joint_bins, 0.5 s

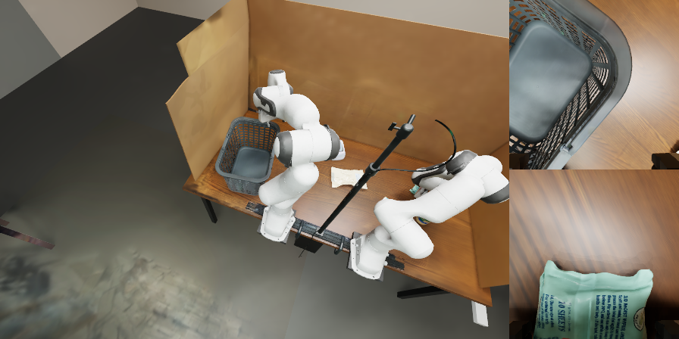R joints -42 41 11 -121 -22 160 -33, 487 -514 18, 0 0 -100, 91 -42 0, 77. L joints 45 -19 -17 -135 -8 106 32, 370 420 379, -13 -13 -98, 70 -71 0, 77. Camera -515 193 1300, 50 20 -84, 37 -93 0

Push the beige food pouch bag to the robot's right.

128 126 129 127 129 127 128 255 128 128 128 128 128 128 128 255
